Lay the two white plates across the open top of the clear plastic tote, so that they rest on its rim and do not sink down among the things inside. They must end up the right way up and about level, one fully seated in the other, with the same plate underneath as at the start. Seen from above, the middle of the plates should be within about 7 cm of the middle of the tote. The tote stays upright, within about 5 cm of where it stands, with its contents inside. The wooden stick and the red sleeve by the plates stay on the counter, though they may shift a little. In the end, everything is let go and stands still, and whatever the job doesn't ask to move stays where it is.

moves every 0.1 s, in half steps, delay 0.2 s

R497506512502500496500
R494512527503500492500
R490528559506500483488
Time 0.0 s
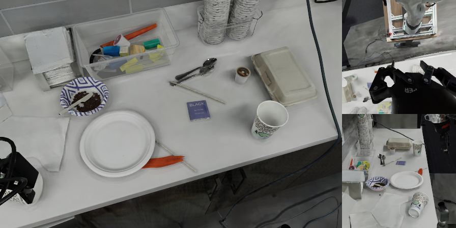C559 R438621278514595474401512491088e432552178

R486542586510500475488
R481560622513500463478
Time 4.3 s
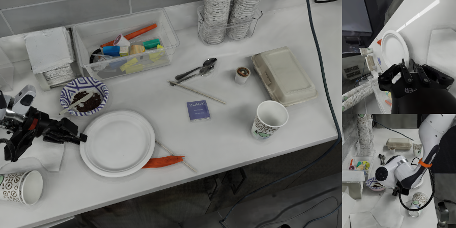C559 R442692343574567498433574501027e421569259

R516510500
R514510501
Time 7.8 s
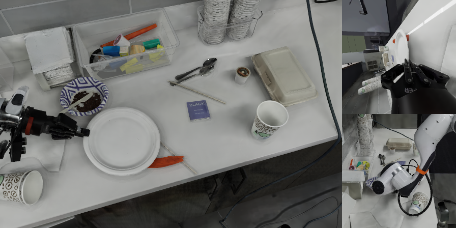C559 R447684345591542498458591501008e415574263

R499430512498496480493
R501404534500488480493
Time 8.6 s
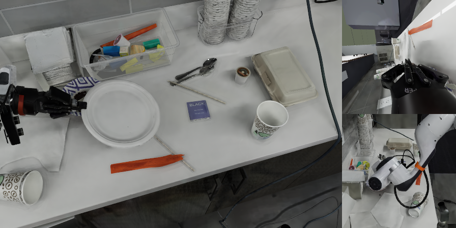C559 R449661357596525509475597501004e413571260

R520428627493464495496
R521452641494464497496
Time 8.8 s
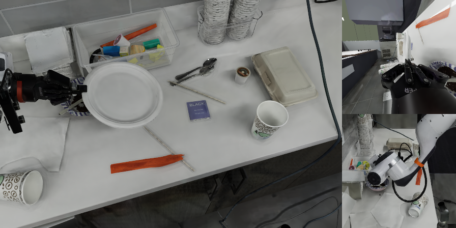C559 R450651364597521516479598500004e414570259

R524470648494464499496
R527492656492466501496
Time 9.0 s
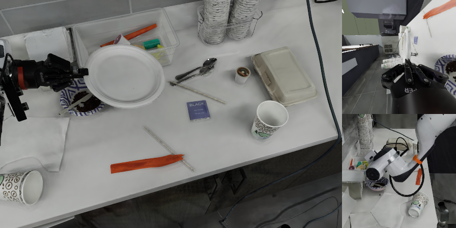C559 R451645373595518524481598498004e415570259

R527508662492466501496
R528518664492468501496
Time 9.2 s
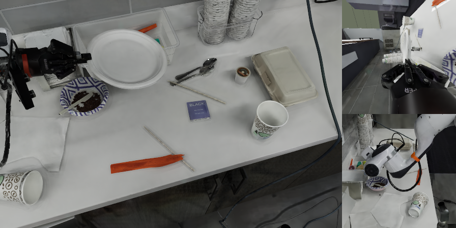C559 R453641383593517531483598497004e416571261

R526520664492468501496
R522520651494470501496
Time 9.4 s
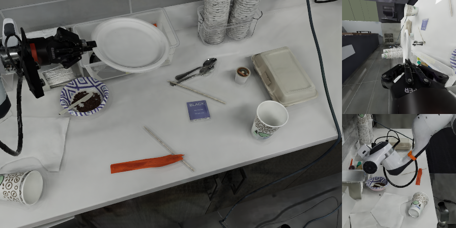C559 R455641394591517538483598495004e417575264

R517516637494474501496
R512514609494478501496
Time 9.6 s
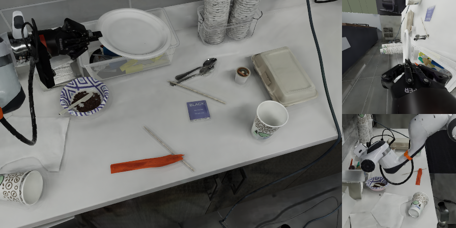C559 R457642404588517544484598494004e418579268

R508510588494482503496
R504508560496486502496
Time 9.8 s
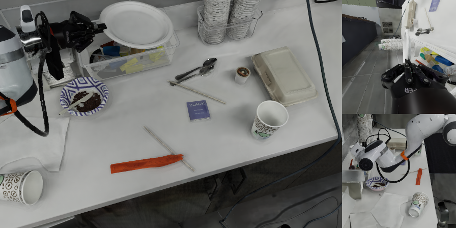C559 R459643413586517549484598493004e420584272

R502504540496490502496
R498502526494492501496
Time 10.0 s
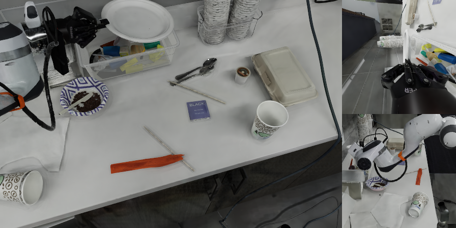C559 R459644418584517551485598492004e421588274

R498502520494492501496
R500504516494492503496
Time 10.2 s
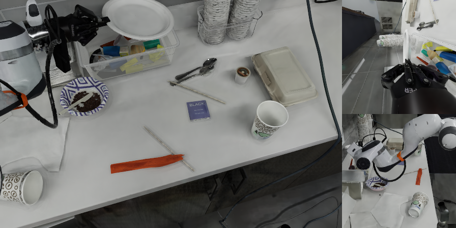C559 R460644419584517551485599492004e421589275

R499504514494492503496
R501504512496494502496
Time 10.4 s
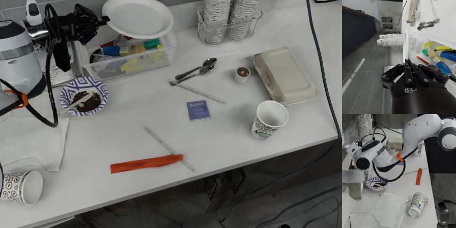C559 R459644420584517552485599492004e421590276

R503504508
R502502504
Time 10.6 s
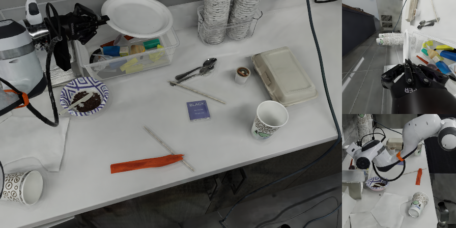C559 R459644421583518553485598491004e421590276

R498502502
R496502502
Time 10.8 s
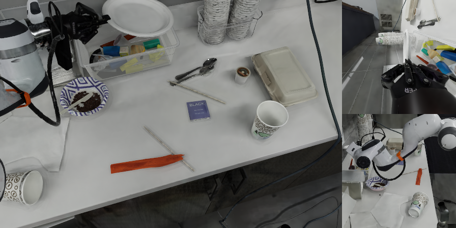C559 R460644422582519554484598490004e422590276

R494502501
R494500501
